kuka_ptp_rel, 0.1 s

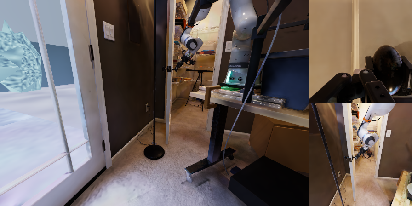R joints 38 17 -30 -134 108 154 -126, 572 89 889, 52 39 -76, -61 80 0, 35. Camera -504 904 903, 85 -44 -28, -46 -89 0

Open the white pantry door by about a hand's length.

PTP_REL {A1 -1.05, A2 -0.57, A3 -0.62, A4 -0.94, A5 -0.82, A6 -1.74, A7 -1.69}
GRIP(0.5)
